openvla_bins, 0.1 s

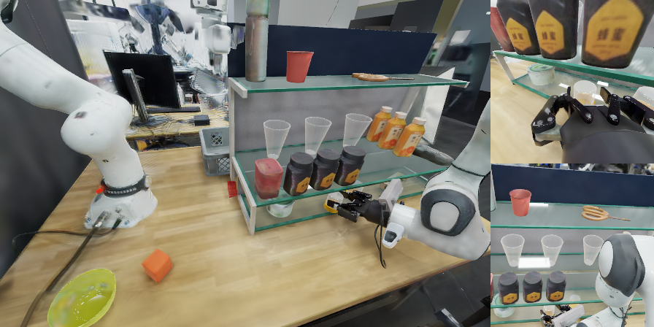R 320 123 685, -67 -21 72, 73 -35 58, 72. Camera 537, 3 -84 -55

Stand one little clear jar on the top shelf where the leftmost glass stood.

128 128 128 128 128 128 196
